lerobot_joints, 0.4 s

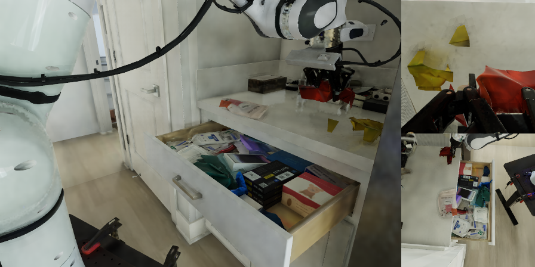R joints -23 28 -5 -87 5 137 -5, 705 -355 132, 35 -14 -92, 44 90 3, 41. Camera -122 -368 316, 81 45 -38, 48 -88 -3
{"j1.pos": -23.1, "j2.pos": 27.7, "j3.pos": -4.8, "j4.pos": -86.7, "j5.pos": 5.3, "j6.pos": 137.3, "j7.pos": -5.0, "grip.pos": 47}

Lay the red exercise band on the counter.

{"j1.pos": -23.1, "j2.pos": 37.7, "j3.pos": -4.7, "j4.pos": -74.8, "j5.pos": 5.3, "j6.pos": 143.1, "j7.pos": -4.5, "grip.pos": 5}
